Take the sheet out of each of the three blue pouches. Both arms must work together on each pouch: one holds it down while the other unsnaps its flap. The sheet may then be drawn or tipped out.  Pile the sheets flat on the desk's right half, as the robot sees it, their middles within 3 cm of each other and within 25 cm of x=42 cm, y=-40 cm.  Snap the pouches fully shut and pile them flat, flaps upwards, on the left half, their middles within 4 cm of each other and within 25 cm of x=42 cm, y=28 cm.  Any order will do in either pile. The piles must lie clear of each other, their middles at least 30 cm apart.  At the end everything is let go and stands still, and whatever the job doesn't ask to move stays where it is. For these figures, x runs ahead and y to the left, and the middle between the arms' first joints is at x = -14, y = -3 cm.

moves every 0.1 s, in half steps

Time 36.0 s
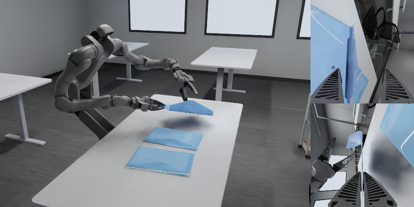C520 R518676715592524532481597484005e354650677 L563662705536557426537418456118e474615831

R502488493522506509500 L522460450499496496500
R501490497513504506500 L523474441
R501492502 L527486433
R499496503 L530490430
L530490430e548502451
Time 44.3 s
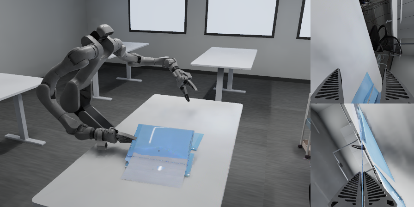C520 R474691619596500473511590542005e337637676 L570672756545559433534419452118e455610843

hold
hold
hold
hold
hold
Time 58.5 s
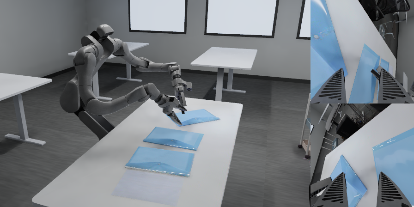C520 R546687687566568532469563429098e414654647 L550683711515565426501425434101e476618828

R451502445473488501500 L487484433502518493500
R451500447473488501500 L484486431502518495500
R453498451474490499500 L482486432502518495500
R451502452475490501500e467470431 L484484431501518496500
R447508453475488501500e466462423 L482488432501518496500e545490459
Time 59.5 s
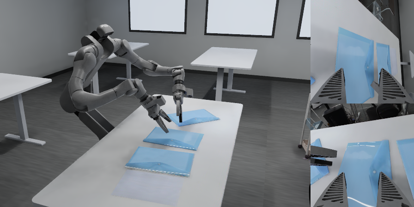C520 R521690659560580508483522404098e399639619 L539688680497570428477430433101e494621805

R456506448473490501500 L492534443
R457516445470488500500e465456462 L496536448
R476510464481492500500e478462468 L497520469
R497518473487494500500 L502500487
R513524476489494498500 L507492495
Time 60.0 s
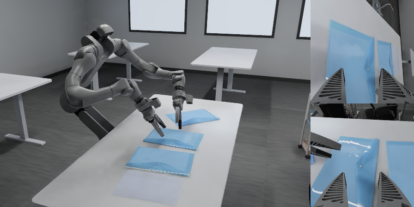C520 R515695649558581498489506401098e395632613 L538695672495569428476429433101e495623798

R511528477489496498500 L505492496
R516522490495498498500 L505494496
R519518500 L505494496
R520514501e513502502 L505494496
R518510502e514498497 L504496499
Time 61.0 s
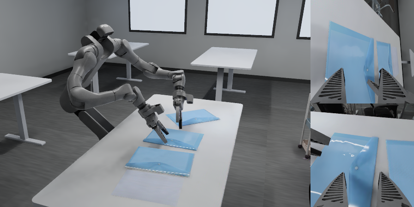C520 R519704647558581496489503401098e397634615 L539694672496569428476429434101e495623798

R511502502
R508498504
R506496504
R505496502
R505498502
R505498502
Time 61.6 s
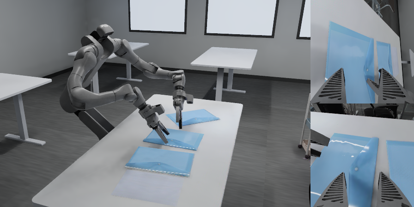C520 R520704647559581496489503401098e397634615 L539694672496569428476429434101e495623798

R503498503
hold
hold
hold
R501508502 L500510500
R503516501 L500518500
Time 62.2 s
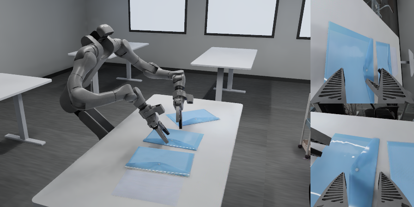C520 R521704647559580496491502400098e397635615 L539694671496568427477428434101e495623798

R502518499 L501524502
R499516498 L496524501
R497512499 L496518501
R497512499 L494516502
R497514499 L494518502
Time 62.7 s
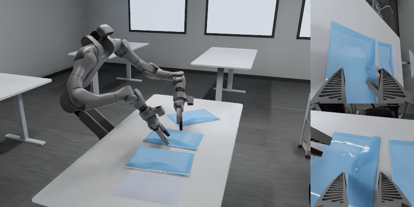C520 R521707647559580496491502400098e397636616 L540697671497568427477428434101e495624797

R497512499 L494516502
R497512499 L494516502
R497514499 L494520502
R497512499 L492516503
R497506499 L492510503
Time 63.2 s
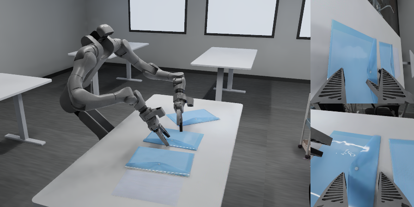C520 R521708647559580496491502400098e397636617 L540699671497568427477428434101e495624797

R497506497 L492508503
R497506497 L494508502
R497506497 L494508502
R497506497 L494508502
R497504497 L494506502
R497504497 L494504502
R497504497 L494504502
R497504499 L496504501
R497504499 L496504501
R497504497 L496504501
R497504497 L496504501
R497504497 L498504501
R497504499 L499504503
R497504499 L498504501
R497504497 L498502501
R497504497
R497504497 L499504503
R497504499 L499504503
R496500495499500503492 L498502501
R495496491499500503492
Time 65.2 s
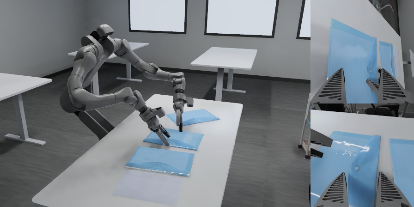C520 R521708647559580496491502400093e397636617 L539699671496568427476428434101e495624797

R495496493499500503484 L499504503
R494500496501500502484 L501504504
R495500498501500502484 L501504504
R496502499501500502484 L501504504
R496502499501500502485 L504504505
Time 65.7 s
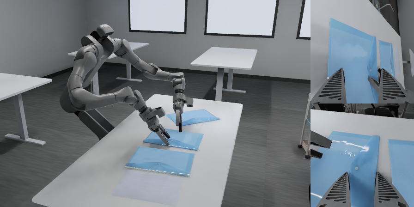C520 R521708646559580496491502400078e397635616 L539699671496568427476428434101e495624797

R496502499501500502492 L504504505
R496498499508500499492 L504504505
R496496499513500495492 L504504505
R496496499515500495490 L506504504
R496496499513500495490 L506504504
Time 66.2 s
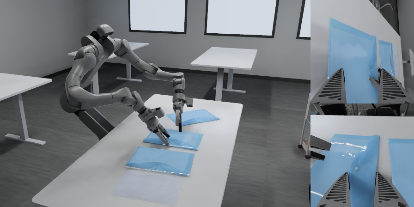C520 R521707646561579503491510401078e393632614 L538699671495568427476428435101e495624797

R497496499513500495490 L506504504
R497498499516500496490 L506504504
R496500499510500499490 L506504504
R496502501 L506504504
L506504504
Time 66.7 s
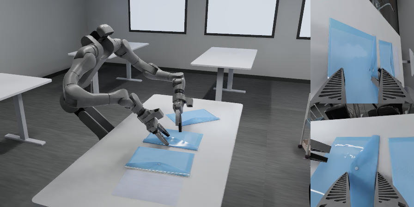C520 R521706645563577509492518402078e389629612 L538699671495568427476428435101e495625797

L506504506
L506504506
L506504506
L506504506
L508504506
L508504506
L506504506
L506504506
L508504506
L508504506
R496496501500500500522 L505492502502496499500
R494492502500500500522 L504482499
R476486509499500498515 L502472487502496499500
R457480517 L499464473
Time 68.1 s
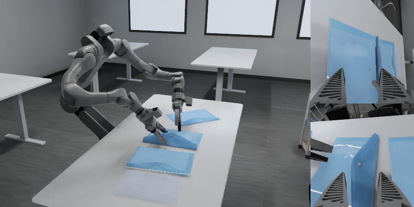C520 R517704647564577509491518402098e386627611 L537698671496571429476431432101e495625796

R440484522 L489466451501498497500
R437484520e451470494 L479472435
R435486521e448470497 L472470427501498497500
R422500532504502505500 L472472427
R423496529509504501500 L471470425502498499500
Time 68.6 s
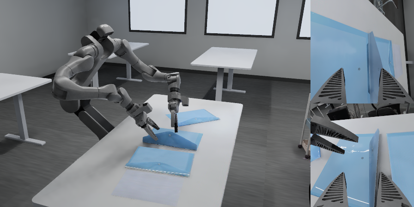C520 R504698651565576509490520402098e374618609 L530695657498574433475435428101e495627788

R428492526510504499500 L472474427e518486455
R419502529513506502500e418474525 L473476425499498498500e521482457
R404514541520508503500e378536569 L487478428
R394516536524512502500e352550596 L492504443
R396518529526514501500e359526599 L499532460
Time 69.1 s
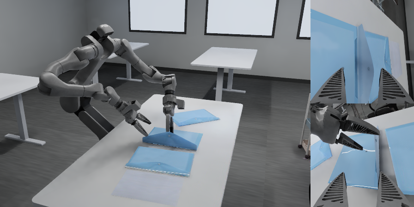C520 R489693657569571515485534407098e353614617 L522696642499575434474436428101e497626778

R440510517515510499500 L505522479e509490484
R455502512510508499500 L507502489e513482495
R464488511511508494500 L518486496
R463492509511508496500 L514486497
R477496502506504498500 L509488495
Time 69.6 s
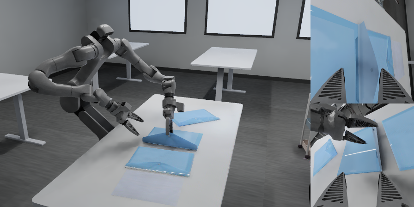C520 R478693661571568518479545413098e337612630 L522699640499575434474436427101e499625776

R485494499503504497500 L509488495
R485492501504504494500 L507492495e511484500
R485492501502504495500 L504496499e513482502
R487494498501504497500 L509494501
R491492499501502497500
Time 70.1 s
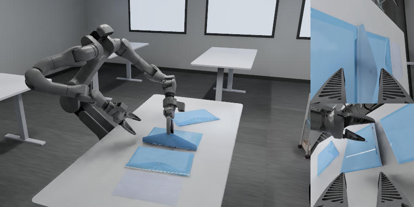C520 R473692663573566519477550417098e331610635 L523698640500575433475435428101e500623777

R492492496501502497500
R493494498
R493494498501502496500
R495494498 Le511482500
R496498495 Le511484500
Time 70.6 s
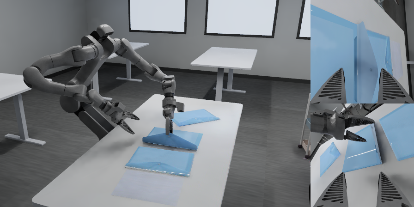C520 R471691664574564520476553418098e328608639 L523698640499575434475435428101e501622777

R501498496 L509496501
R505496496
R505496496 L494504502
R505496496 L496504501
R503496497
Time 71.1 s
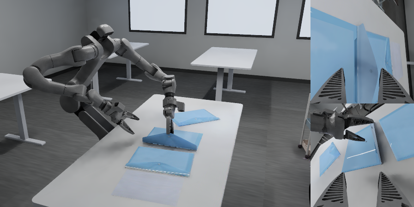C520 R471691663574564520476552418098e328608639 L523698640499575433475435428101e501621777

hold
hold
hold
hold
R500494500505502496463 L502500506500500500460
R498488501512506492463 L503500509500498500460
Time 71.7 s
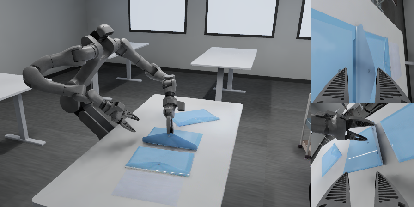C520 R472689664576561521478555419068e327607640 L523697640499574433475435428070e501620777

R494492496514510491482 L506506517502498499460
R490494497512510492505 L504504516502498499460
R492494496512510492500 L504504516502498499460
R491494499512510492500 L503502514501498502476e505490513
R493494498512508492500 L503502514501498502492e507486514
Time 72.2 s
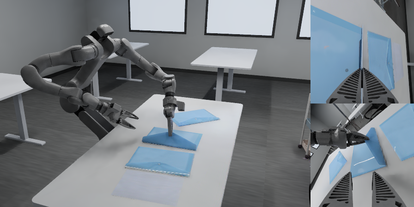C520 R471686664583552521478565428060e322606648 L524698643500575434477436427001e501620781

R493492498514508491500 L509496514
R501492496514510491500 L511472513496494501500
R508494493513510493500 L513450512491488505500
R516490490512508492500 L514446516490484508499
R518488491516508490500 L511450519491484510500
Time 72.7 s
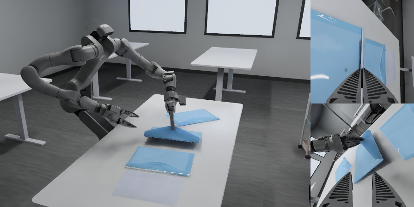C520 R473683663588542521479574436060e321607653 L527687646503571429486430430001e501619788

R518488491516510490500 L514452522490480512500
R519488493516510490500 L517454524488476513499e488498551
R520486491516510490500 L518464526486474514500e487498552
R520486491516512490500 L522464526486474514500
R520486491515512488500e505526526 L520470527486474514500
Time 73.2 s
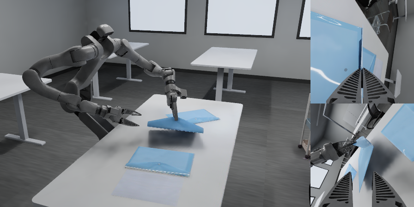C520 R477680663593532518482582446060e322612657 L533675651512562422509421439001e497620799

R519486489515510488500 L517472524486474514500
R519486489516510490500 L515476524486474515500
R520486491516510490500 L515474524485474516500
R530496494511506494500 L505488515491486510500e489500523
R539506497506504498500 L496504506e501490510
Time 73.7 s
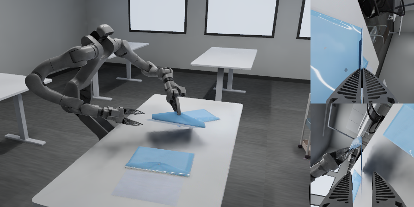C520 R483677662596523515486588455060e324619661 L537669656520555419528417451001e492623807

R539508503
R533506503 L502496499
R529506503
R516506503
R513506502
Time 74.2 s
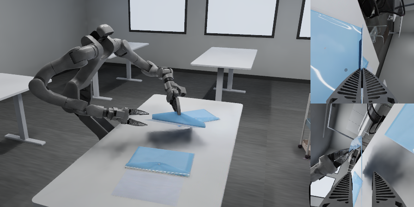C520 R489678662596523514486588455060e329625660 L537669656520555419528417451001e492622807

R512508504
R512506504 Le507488502
R511506502 Le507486502
R511506502 L505496502
R512506504
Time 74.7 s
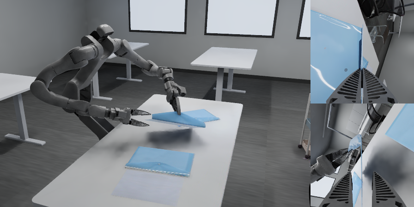C520 R492679663596523514486588455060e330628660 L537668656520555419528417451001e493620807

R510506503
R505506502
R501506502
R499506503
R499504503
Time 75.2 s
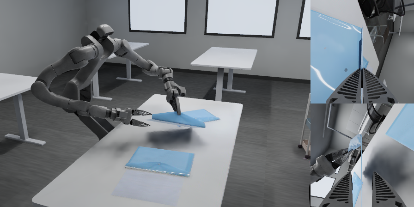C520 R493679663596523514486588455060e331629660 L537669656520555419528417451001e493620807

R499504503
hold
hold
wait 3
R501502502500500500495
R503502501500500500495
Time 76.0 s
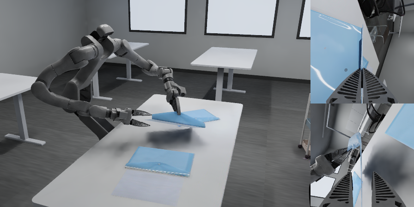C520 R493680663596523515486589456057e331629660 L537669656520555419528417451001e493620807

R503500501500500500490
R503500503502500499490
R501500504502500499490
R501500504500500500490
R501500502500500500490
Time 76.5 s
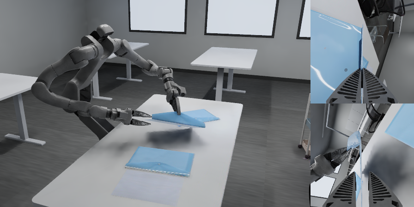C520 R494680664596523515485589457035e332629660 L537669656520555419528417451001e493620807

R502498499500500500490
R502496499500500500490
R502496499500500500490
R502496499499500498490
R502498499500500500490
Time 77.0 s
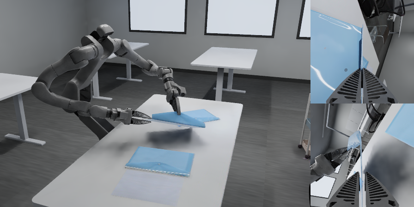C520 R494680664596523515485589457013e332629660 L537669656520555419528417451001e493620807

R499500498500500500493
R500500500500500500495
R500500500500500500495
R499502498500500500495
hold
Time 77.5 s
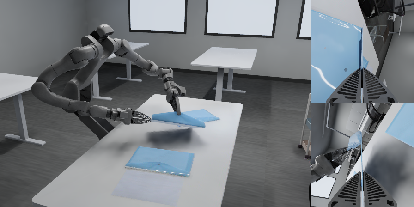C520 R494680664596523515486589457005e332629660 L536669656520555419528417451001e493620807

R499500498503502501500 L503498501500500500540
R501498496504502501505 L503496501500500500540
R501494497506502500500 L502494499500500500540
R501494497509502501500 L500492500500500500540
R501492496516504503500 L501484480502498499540
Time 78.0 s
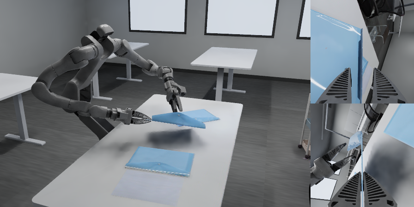C520 R494679663596523515484591462005e332630660 L537668656520555419528418451071e494620806

R502488493520504503500 L505478460502498499540
R500488494523504505500 L505470447499498498540
R500488494525506504500 L509472448499498498527
R500488494525506504500 L507474449499498498511e527488450
R500488494523506505500 L509472448e527482450
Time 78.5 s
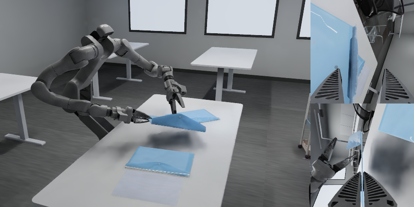C520 R495676660596523514479596483005e332630660 L537662644522556420529418451118e499620795

R500488494523504505500 L513466448501498496500
R500488494525504504500 L509470448
R499494498514502503500 L510482439
L514496431
R499498503 L512500426
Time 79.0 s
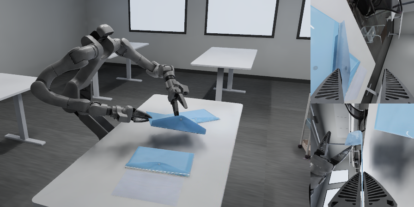C520 R495675658596524515476597496005e332630659 L539659629523556420529418451118e503617781

L512500426
R499500503 L506510428e507482432
L501522432e502486435
L499534443
L491546450
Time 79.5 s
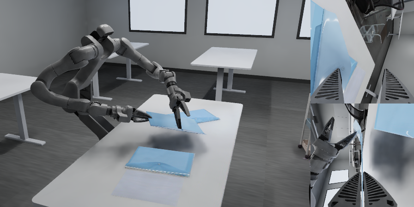C520 R495675658596524515476597496005e332630659 L541666613524556420529418451118e504615766

L491530474
L493508492
L502474512
L508446523
L512448521
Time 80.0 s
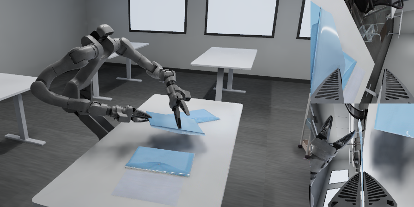C520 R495675658596524515476597496005e332630660 L541661614523555420528418451118e504615767

R488508479501508496500 L503456533
R478518455499514492500 L493456547
R470532441497518492500 L494458555500498500500
R470532441497518492500 L494466560
R468532441497516492500 L498478566
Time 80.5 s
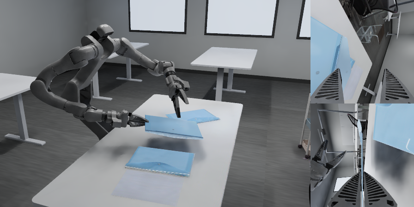C520 R490678647599516503484599501005e331629666 L540650626524555420528417452118e505613778

R469532443495516493500 L504488571503498501500e503482567
R471532442495516493500e507512538 L510502575503496501500e501480568
R471530442495516493500e511516536 L519502576501494497500
R473526444497516491500 L521510575
R475524443497516491500 L515520573504496499500
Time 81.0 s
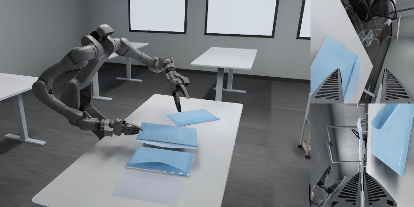C520 R482684632599508488492600502005e332631673 L543649644527555421529417452118e504610794

R475526443495516491500 L513522572
R474526446495516491500 L510520571502498499500
R487518471497510497500 L507516544
R491516474497508497500 L503516539
R487514471496508495500 L504512541502500499500e487486536
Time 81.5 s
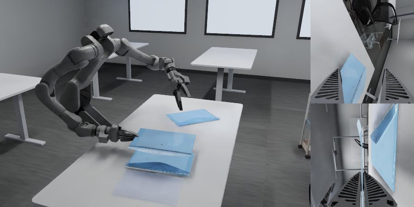C520 R477688621597502477498600502005e335635676 L546652657529556422530418452118e500609806

R487516469496508495500 L505516545
R494510483497506497500 L501510525
R501504496 L501508521
L500506519500500500500
R503500503 L501508521
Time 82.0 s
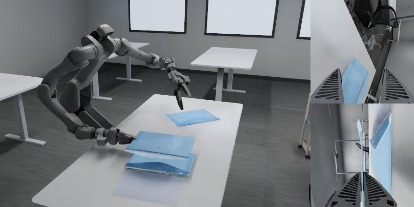C520 R475690617596500473500600501005e337636677 L548653664530557423530418451118e498606811

R503500503 L498506518
R503500503 L498506513
R503500503 L498506511
L498504511500500500500
L498504511
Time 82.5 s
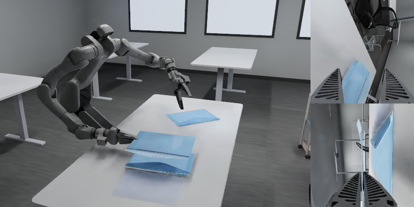C520 R475690617596500473500600500005e337637677 L549654667530557423530418451118e496605814

L498506511
L498504507
L496502501
L495502498e497510499
L495502498e497510499
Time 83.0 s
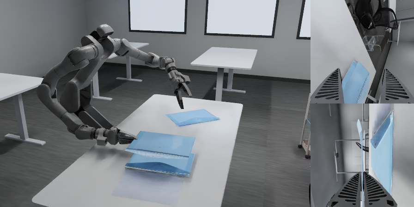C520 R475690618596500473500600500005e337637677 L549654668530556423530418452118e495605815

L494506500
L498504501
hold
hold
hold
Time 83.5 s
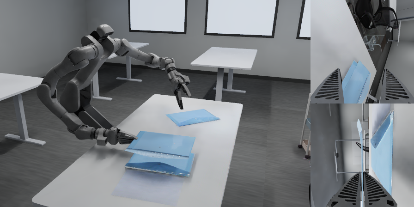C520 R475690618596500473500600500005e337637677 L548655668530557423530418451118e495606815

hold
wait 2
R500500500518500496500
R500500500533500490500
R499500496525500493500
R498500494511500496500
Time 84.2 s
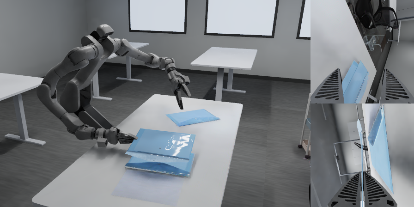C520 R475690619597500474504599514005e337637676 L548655668530557423530418451118e495606815

R497498492506500498500
R499496492506502498500
R499496492506502498500
R500496494506502498500
R501498496506500498500
